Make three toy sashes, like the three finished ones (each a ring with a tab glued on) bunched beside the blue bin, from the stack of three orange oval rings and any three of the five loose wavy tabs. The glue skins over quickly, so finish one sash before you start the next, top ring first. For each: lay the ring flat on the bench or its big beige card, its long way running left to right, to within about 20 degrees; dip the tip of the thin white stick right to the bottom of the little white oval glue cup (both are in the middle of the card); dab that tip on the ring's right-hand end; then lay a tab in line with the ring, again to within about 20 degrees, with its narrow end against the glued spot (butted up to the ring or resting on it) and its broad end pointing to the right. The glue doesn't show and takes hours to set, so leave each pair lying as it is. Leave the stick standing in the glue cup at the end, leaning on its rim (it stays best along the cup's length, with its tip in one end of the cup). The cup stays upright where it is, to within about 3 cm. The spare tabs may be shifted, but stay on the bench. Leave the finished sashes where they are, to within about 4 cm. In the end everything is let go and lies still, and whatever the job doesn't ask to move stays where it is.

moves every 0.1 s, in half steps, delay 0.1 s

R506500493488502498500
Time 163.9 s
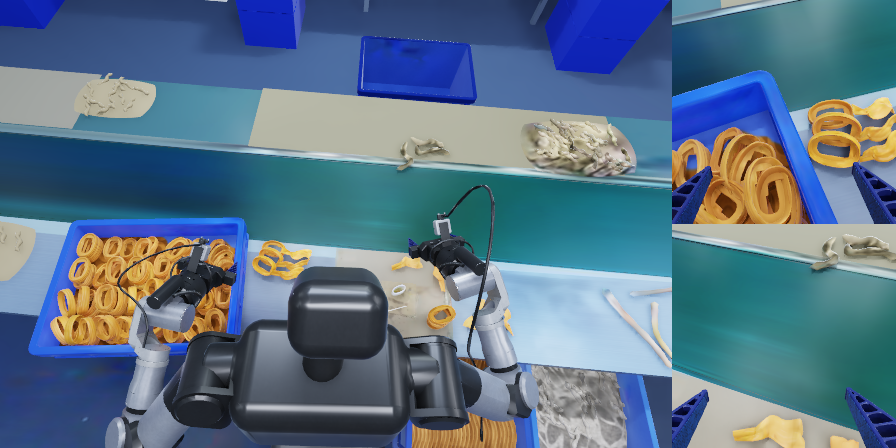C562 R574765379478559578597504525104e603737265 L418764360523558578595504469104e396739244

R511502489475506497500
R516498487461508494500
R520500481451510492500
R525496481451510490500
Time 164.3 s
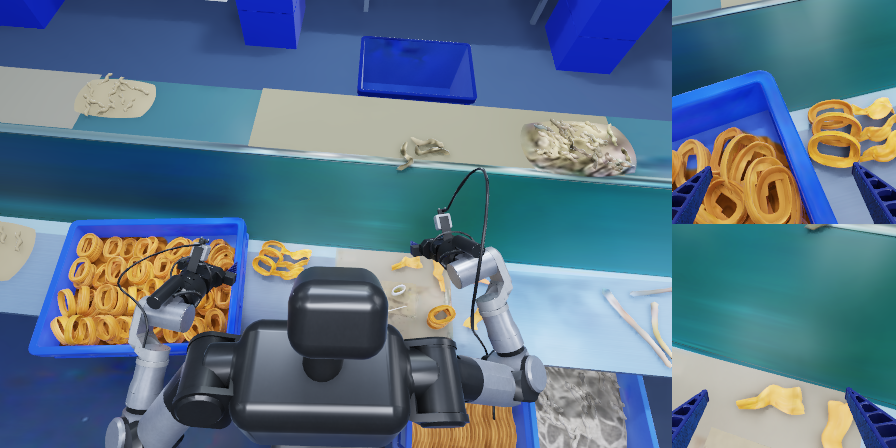C562 R577767376483576563598507518104e607731275 L418764360523558578595504469104e396739244

R522498480449510491500
R525498481449512491500
R525498481449512491500
R524498479447512491500e482430587
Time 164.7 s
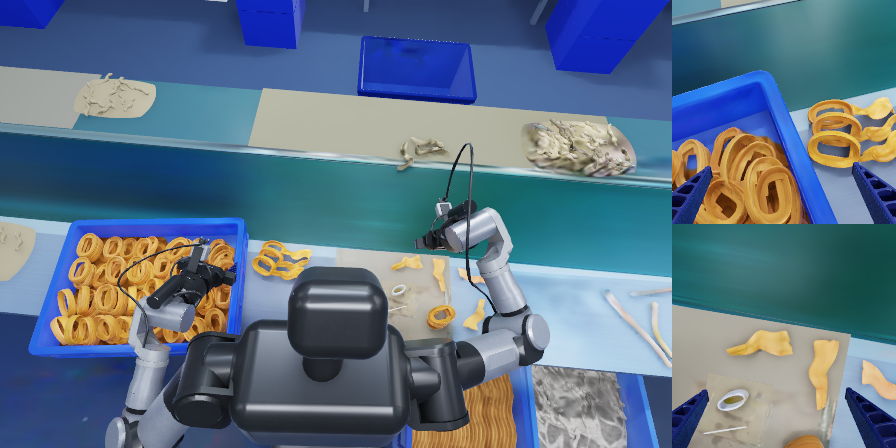C562 R582767370492595530600505508104e608719296 L418764360523558578595504469104e396739244

R521498478447512491500e474430584
R526508483458512491500
R514518486468508496500
R509512490481504497500
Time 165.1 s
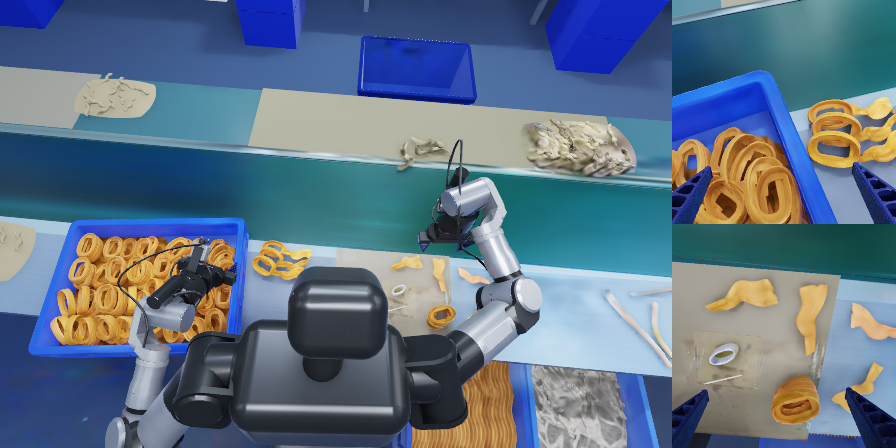C562 R586768366498600498600502499104e603709311 L418764360523558578595504469104e396739244

R506502498
hold
hold
hold
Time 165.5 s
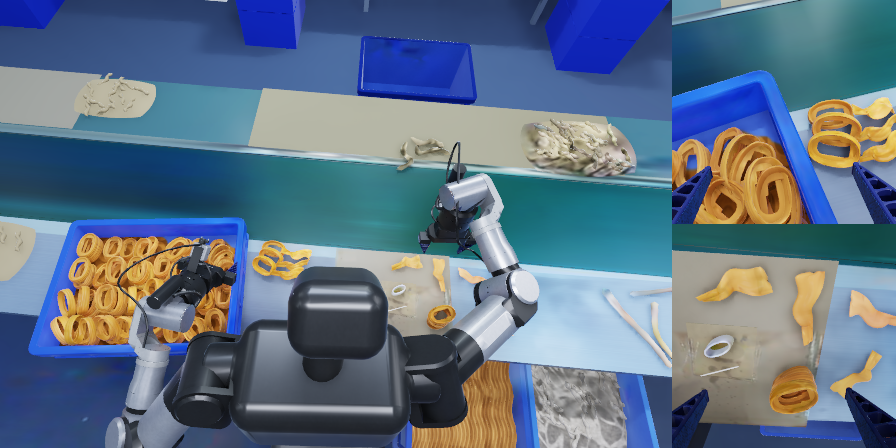C562 R587769365500600492600500498104e602707313 L418764360523558578595504469104e396739244

R502500488500482500500
R504500477500466500500
R506502461499448498483
R506502452498434496483e536466462
R507510449498428496490e539458458
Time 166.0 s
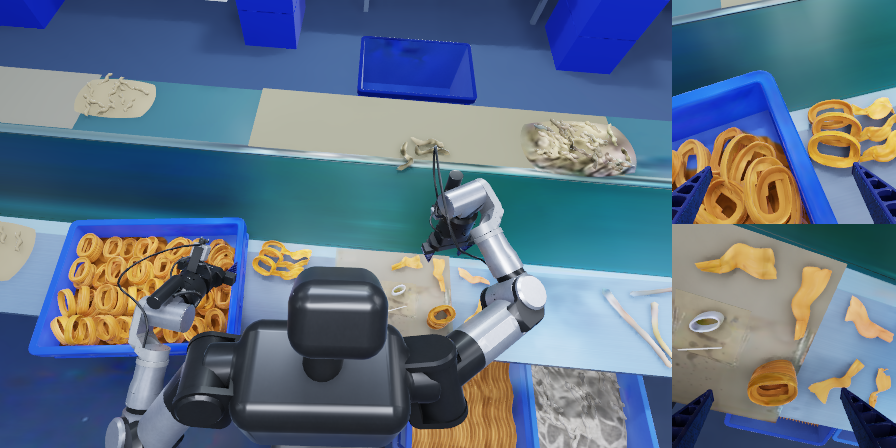C562 R588769359502600492596500528093e605706309 L418764360523558578595504469104e396739244

R511516448498428496500
R506534446497428497500
R506546446498428496500
R506550446497430497500e524476453
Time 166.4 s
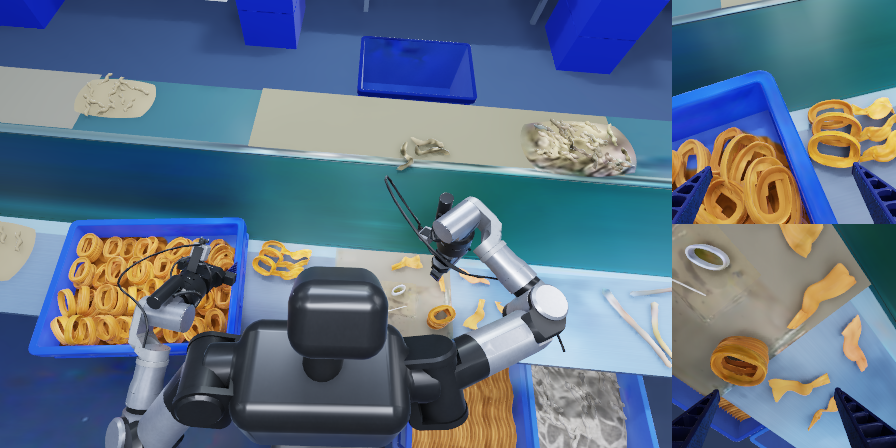C562 R590773349509599494568498574087e612700300 L418764360523558578595504469104e396739244

R506550446497430497500e523472456
R508550445497428497500
R506550441497428497500
R504550442497430499500
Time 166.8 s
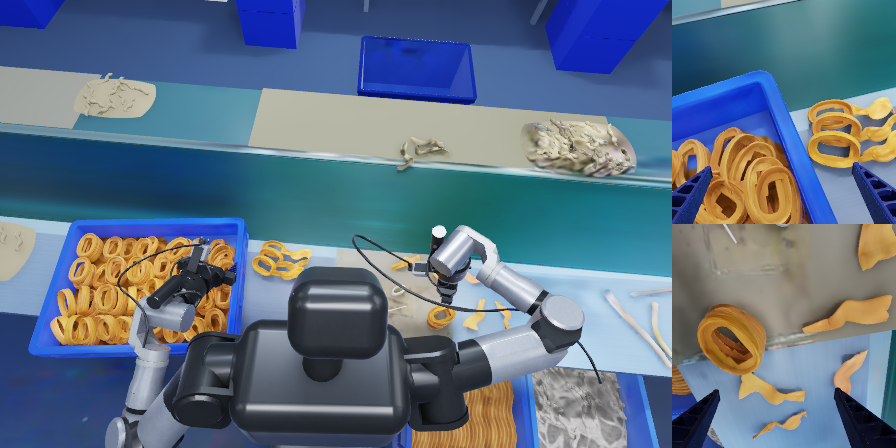C562 R592783339513599499520498598087e616695291 L418764360523558578595504469104e396739244

R504550442496430500500
R504550451497444497500
R501550461497456499500
R498530475498478501500
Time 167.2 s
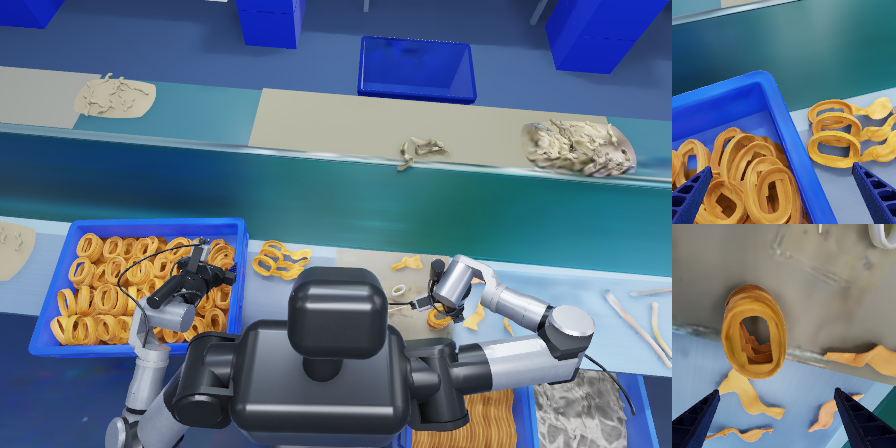C562 R593794330514599504474499597087e619692284 L418764360523558578595504469104e396739244

R500510489
R497500499
hold
hold
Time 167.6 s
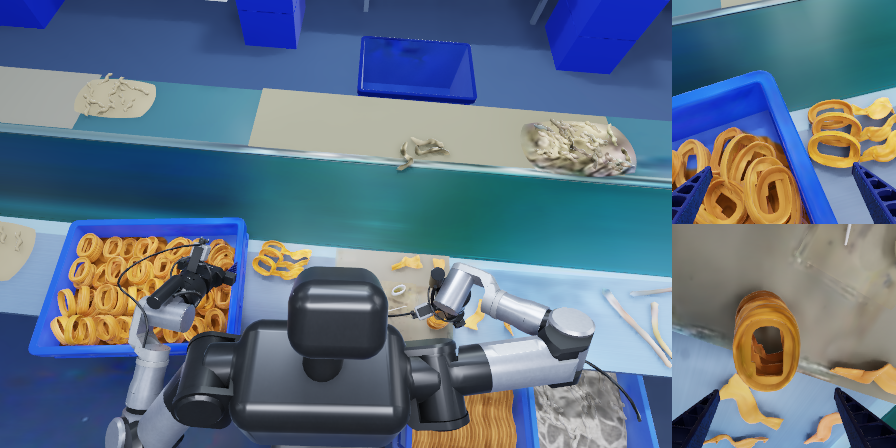C562 R593796327514599504469500595087e619692283 L418764360523558578595504469104e396739244

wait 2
R500508489500508500500
R498516479500518500500
R497548482498512501500
R498576494
R500558496
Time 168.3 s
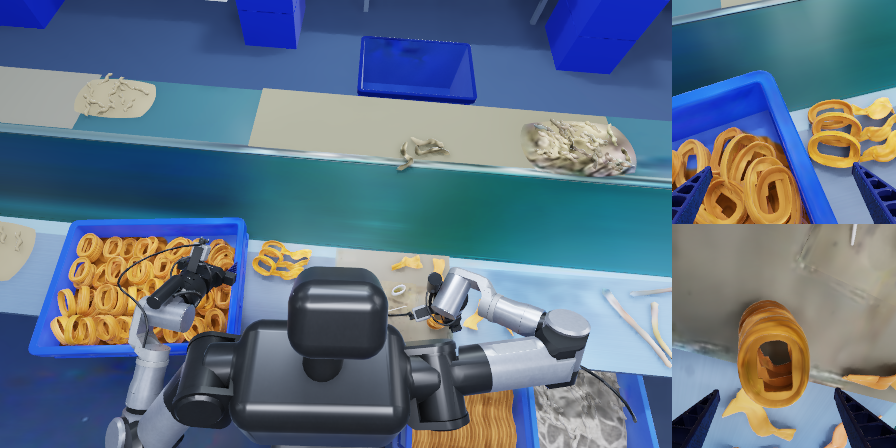C562 R592803326514599504476500597087e619696283 L418764360523558578595504469104e396739244

R502526495
R502508499500500500460
R500504500500500500460
R500502500500500500474
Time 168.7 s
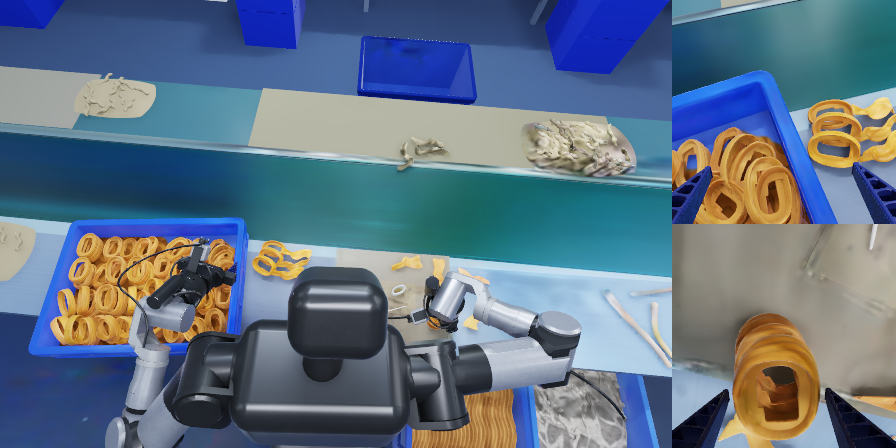C562 R593808325514599503477500597067e618701283 L418764360523558578595504469104e396739244

R500502500500500500488
R500502500500500500488
R500502500500500500488
R500482500
R500460500
R470468499500504500490
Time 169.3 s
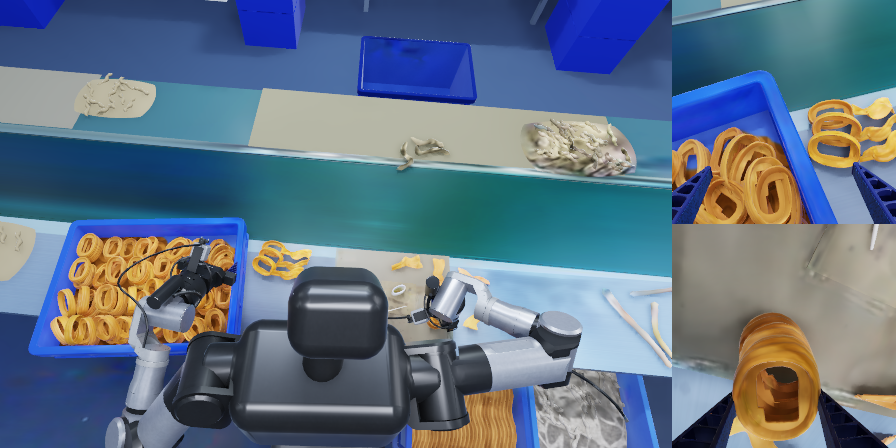C562 R593806324514599503477501597060e618701283 L418764360523558578595504469104e396739244

R438490495500508500490
R393498487501512502490
R370498484500516500490
R355498483501516502490
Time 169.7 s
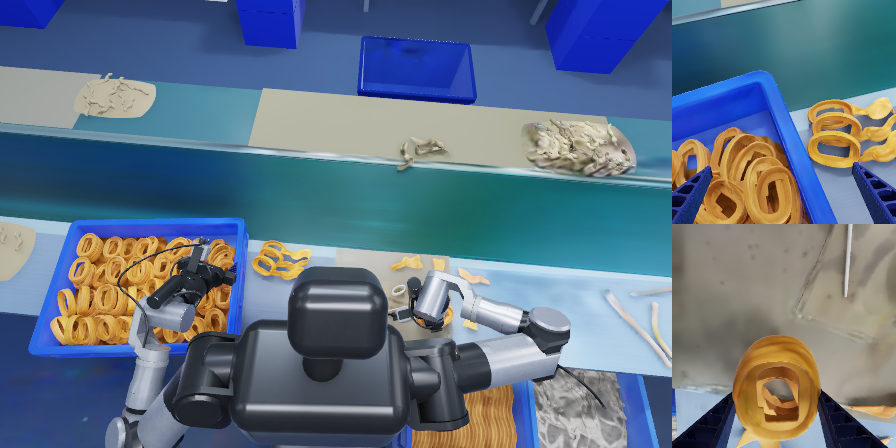C562 R578804322515599501487501599059e614710288 L418764360523558578595504469104e396739244

R360496484501516502490
R361496481501516502490
R361498483500516500490
R391518486500514500490e403542565
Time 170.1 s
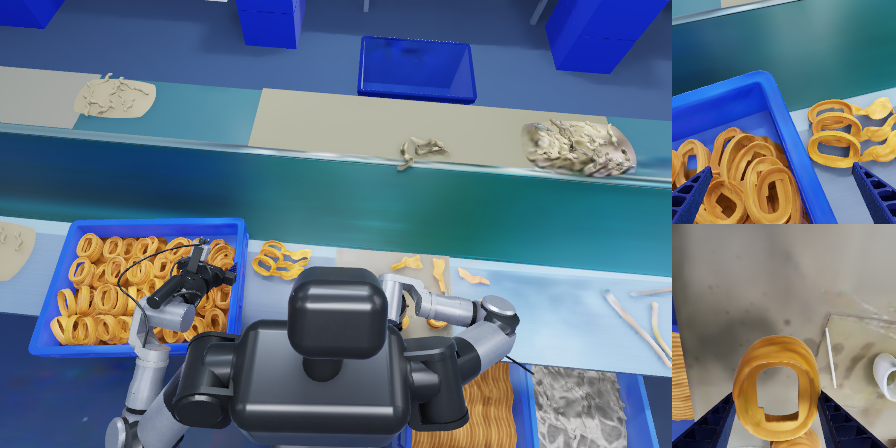C562 R548803318514599499501501600059e597731301 L418764360523558578595504469104e396739244

R419534492502508499490
R462556496
R491568499e487502510
R506550498e499486518
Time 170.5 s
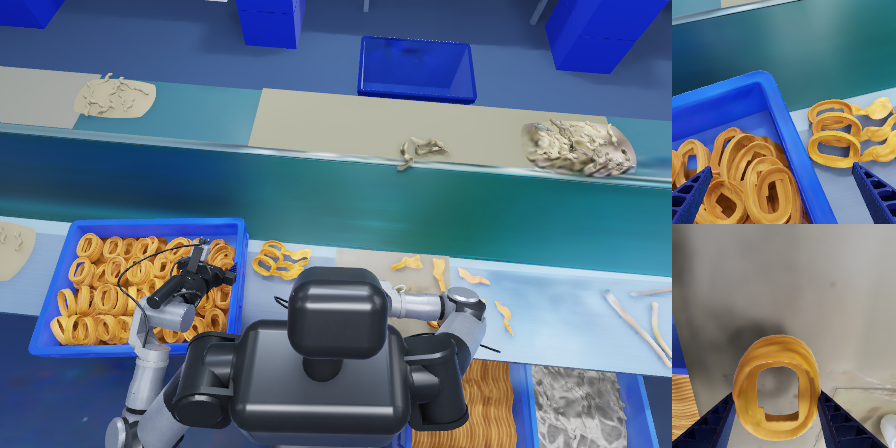C562 R533812316513599499506500600059e583738309 L418764360523558578595504469104e396739244

R507524501
R502508504500500500524
R501504502500500500524
R501500502500500500517e499482518
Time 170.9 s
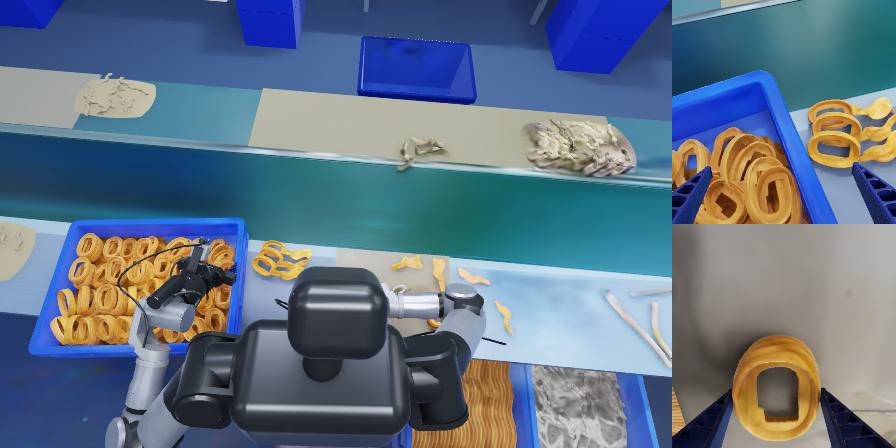C562 R534817316514599499506500600073e583736310 L418764360523558578595504469104e396739244

Re499482520
R502498506
hold
hold
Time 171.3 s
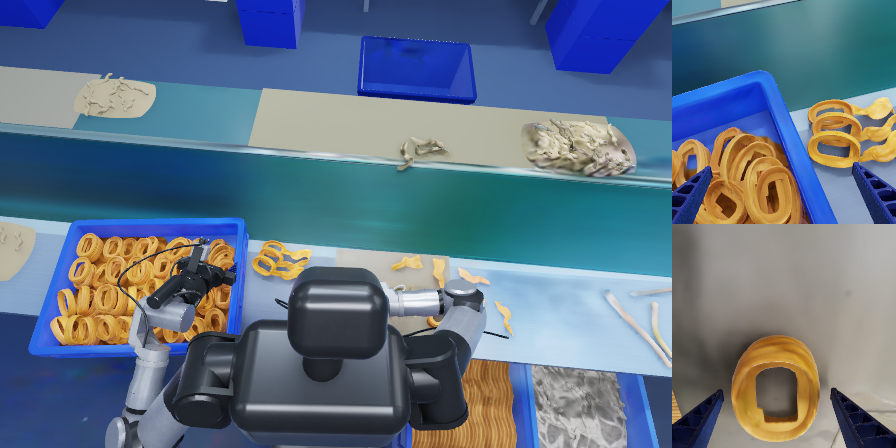C562 R534817316514599499506501600082e583735312 L418764360523558578595504469104e396739244

hold
hold
hold
hold
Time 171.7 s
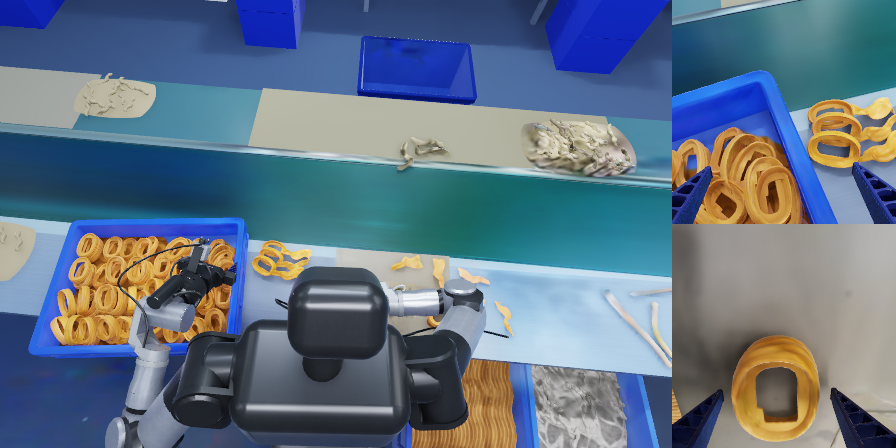C562 R534817316514599499506500600082e583734313 L418764360523558578595504469104e396739244

hold
R500466500
R500432500
R518450518500494506500
R538482530501486513500e564432502
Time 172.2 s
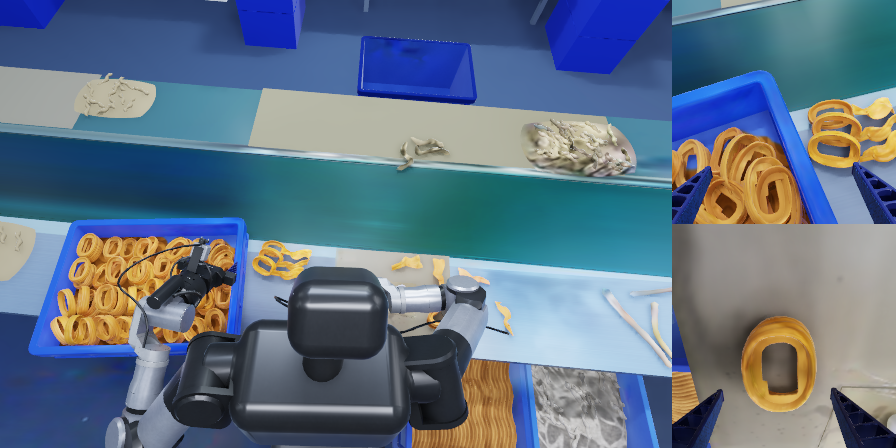C562 R535810316513599498506501600082e586730313 L418764360523558578595504469104e396739244

R567498544499480518460e594412477
R585498554498474522460
R595498558499476524460
R594500557499476524472
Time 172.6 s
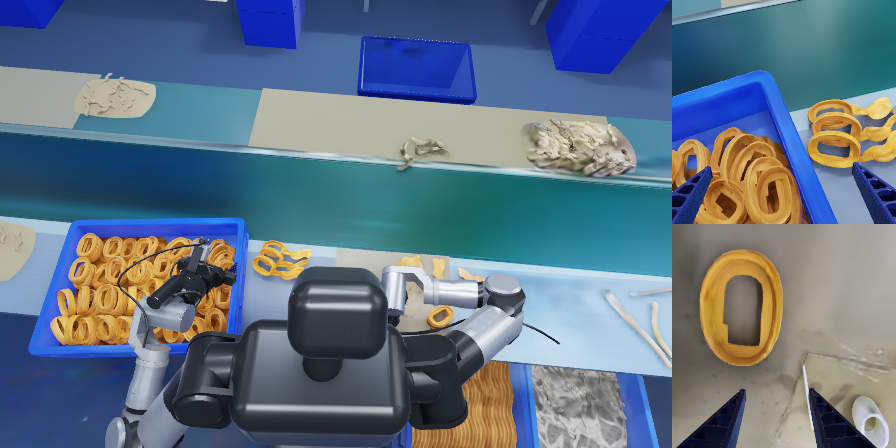C562 R549809326499600497488502599043e603715308 L418764360523558578595504469104e396739244

R581514549499484520484
R565528538499490513495
R534520519499494507500
R514506507
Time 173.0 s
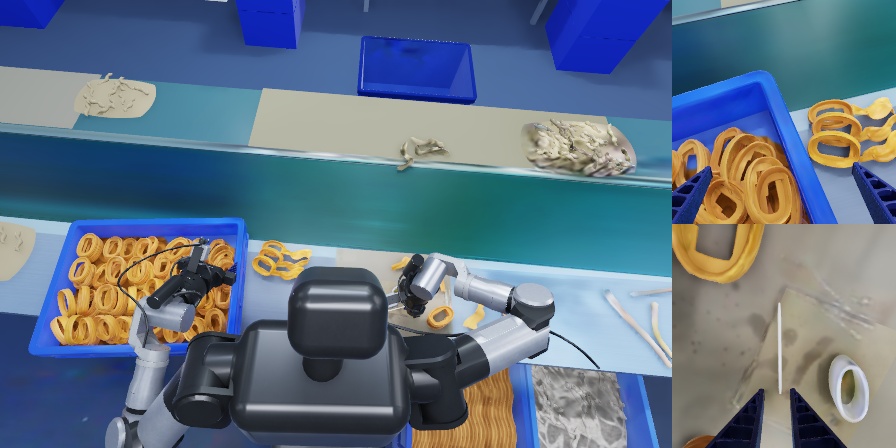C562 R563811334486599495475501597021e611705300 L418764360523558578595504469104e396739244

hold
hold
hold
R500508500500500500492
R500516500502502499492
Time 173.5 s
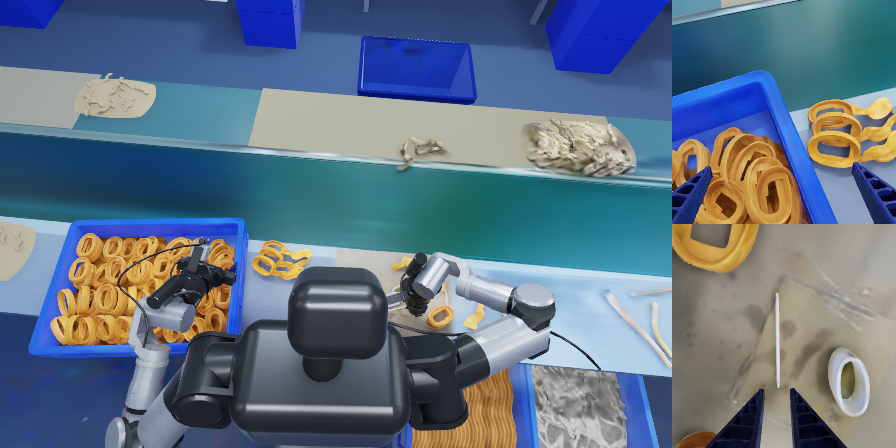C562 R563812335485599495475501597020e612705299 L418764360523558578595504469104e396739244

R499520498
R498520496
R499520498
R499520498
